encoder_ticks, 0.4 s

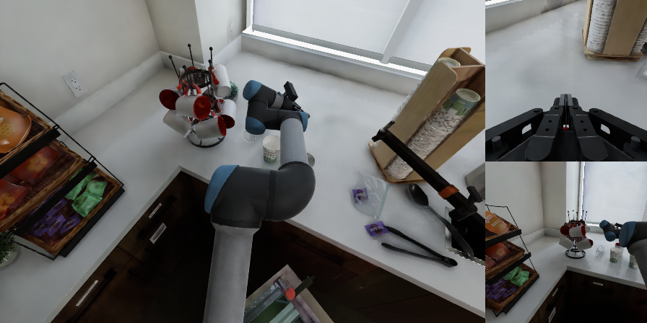R joints -218 -29 45 -129 -146 62, 665 -600 158, -33 -79 -52, -92 38 1, 1. Camera 147 4 817, 52 -30 -80, -49 -87 0
-428,1717,2566,582,392,2757,1

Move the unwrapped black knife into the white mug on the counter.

-428,1716,2565,585,392,2757,16
